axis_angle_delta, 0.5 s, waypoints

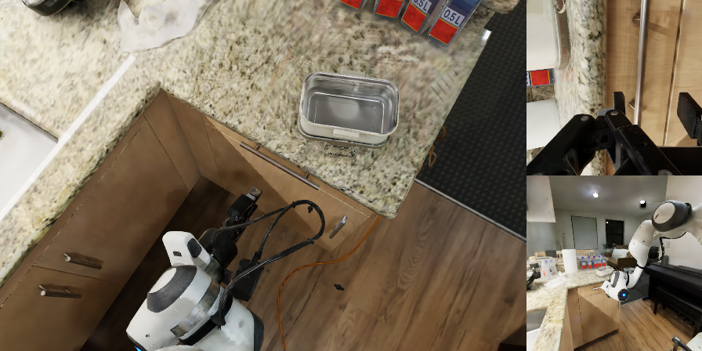R 692 188 -37, 93 -4 -36, -36 1 -93, 45. Camera 507 61 794, 27 16 -95, 50 -87 0

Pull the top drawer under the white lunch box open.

position: 10.3 -0.3 -5.0; rotation: 0.64 -0.77 -0.01 1.2; gripper: 4.5
